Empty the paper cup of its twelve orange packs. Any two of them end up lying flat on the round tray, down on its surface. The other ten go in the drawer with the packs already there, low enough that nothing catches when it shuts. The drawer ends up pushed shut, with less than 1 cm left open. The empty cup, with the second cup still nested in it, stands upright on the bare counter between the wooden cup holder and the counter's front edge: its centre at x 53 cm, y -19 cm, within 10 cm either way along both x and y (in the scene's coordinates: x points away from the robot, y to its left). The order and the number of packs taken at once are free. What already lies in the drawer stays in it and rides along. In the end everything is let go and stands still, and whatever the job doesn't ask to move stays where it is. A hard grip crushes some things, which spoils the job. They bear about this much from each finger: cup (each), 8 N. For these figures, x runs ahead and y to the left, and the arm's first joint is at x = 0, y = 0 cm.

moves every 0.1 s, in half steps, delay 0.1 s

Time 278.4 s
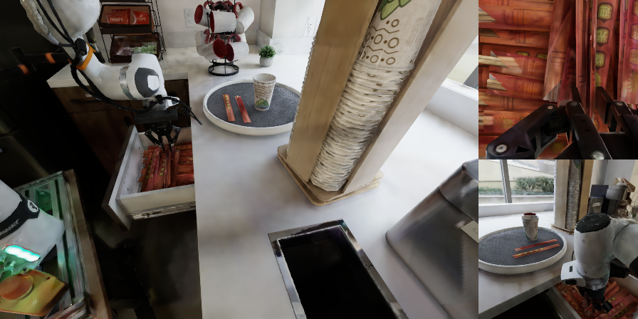C543 R430635401506597477402501479023e402483342

R488506492506500504500
R490504493
R495500494
R498496495
R499492498
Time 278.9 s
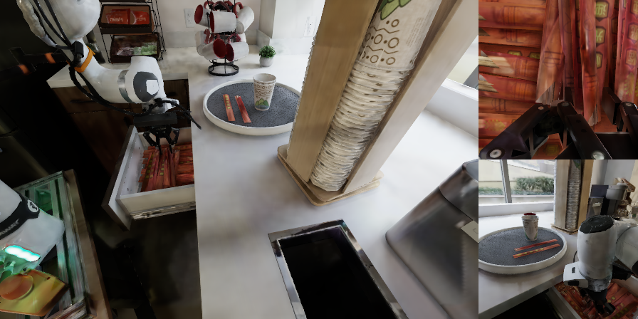C543 R429637400504598479402499479033e402483342

R500492500
R500492500
R500494500
hold
hold
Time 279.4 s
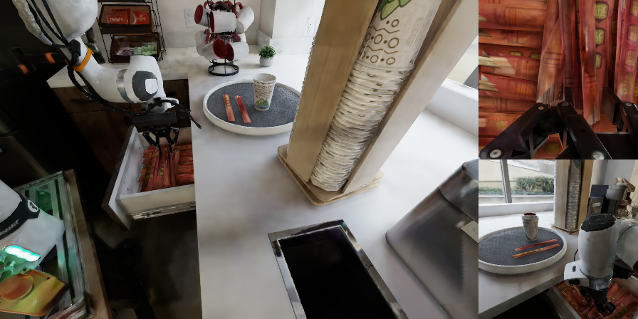C543 R429636400504598480402500479033e402483342

hold
hold
hold
R500468500
R500436500
R492392497497506499500
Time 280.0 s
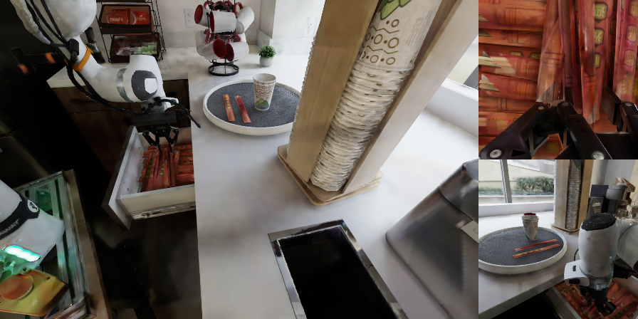C543 R429635401504598480402500480033e400481341

R483360492494512496500
R467368484490526493491
R454390475487538491491
R445424470484546490487
R440450470483552488494
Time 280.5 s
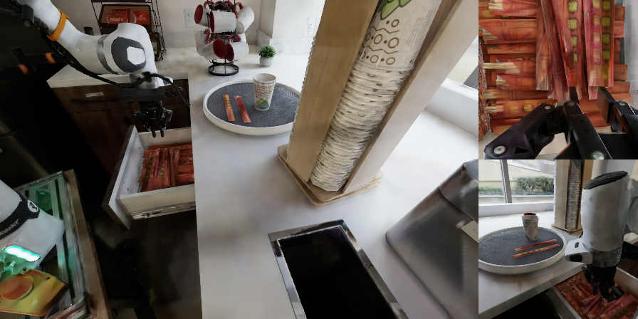C543 R425615401503597477400502492022e389474332

R438466475483556488490
R440472479483558488495
R443476480483558486484
R443476482483558486488
R444478484483558486491
